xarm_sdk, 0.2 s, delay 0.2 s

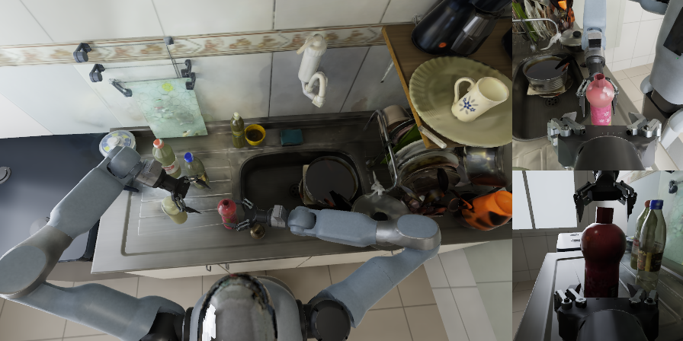R 367 64 265, 24 93 -27, 97 -25 0, 83. L 385 129 372, -25 -72 -64, -94 33 0, 95. Camera 70 -37 1266, 43 -2 -90, -7 -100 -1
right.set_servo_cartesian([367.4, 64.1, 264.8, -179.6, -74.2, 74.9])
right.set_gripper_position(684)
left.set_servo_cartesian([385.1, 128.9, 371.9, -179.8, -50.0, -109.5])
left.set_gripper_position(779)

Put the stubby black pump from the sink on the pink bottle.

right.set_servo_cartesian([366.1, 65.9, 269.1, -178.8, -74.8, 74.6])
right.set_gripper_position(789)
left.set_servo_cartesian([385.0, 128.9, 371.7, -179.8, -50.0, -109.5])
left.set_gripper_position(788)
